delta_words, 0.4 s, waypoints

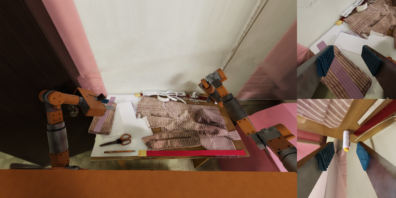R 432 623 520, 60 74 30, -46 1 89, 42. L -218 571 429, 52 74 43, 63 0 -77, 52. Base. Camera 699, 0 77 64, 100 0 0

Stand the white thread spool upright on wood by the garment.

R left 3 up 6 tipaway 0 close 1 L right 0 tipaway 0 open 1 B500500500
